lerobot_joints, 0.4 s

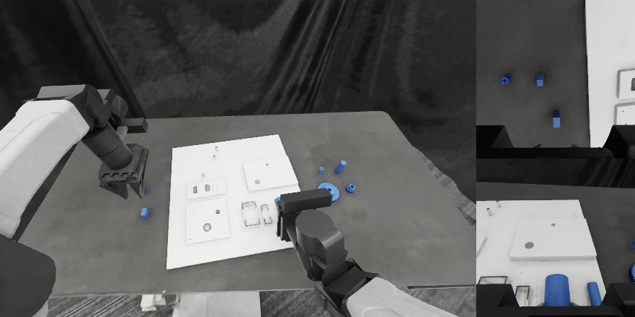R joints 24 90 26 37 17 9, 359 -137 29, 90 8 -43, 9 -100 0, 29. L joints -1 130 125 -83 1 0, 404 243 100, 3 -1 -100, -2 -100 1, 36. Camera 157 -11 544, 61 -2 -79, -6 -100 -2
{"right_j1.pos": 24.2, "right_j2.pos": 89.7, "right_j3.pos": 26.0, "right_j4.pos": 36.7, "right_j5.pos": 17.1, "right_j6.pos": 8.5, "right_grip.pos": 39, "left_j1.pos": -0.8, "left_j2.pos": 130.1, "left_j3.pos": 124.8, "left_j4.pos": -82.7, "left_j5.pos": 0.6, "left_j6.pos": 0.4, "left_grip.pos": 48}

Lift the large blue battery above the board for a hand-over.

{"right_j1.pos": 24.9, "right_j2.pos": 84.8, "right_j3.pos": 28.3, "right_j4.pos": 29.2, "right_j5.pos": 17.7, "right_j6.pos": 8.9, "right_grip.pos": 0, "left_j1.pos": -0.8, "left_j2.pos": 130.1, "left_j3.pos": 124.8, "left_j4.pos": -82.6, "left_j5.pos": 0.6, "left_j6.pos": 0.4, "left_grip.pos": 66}
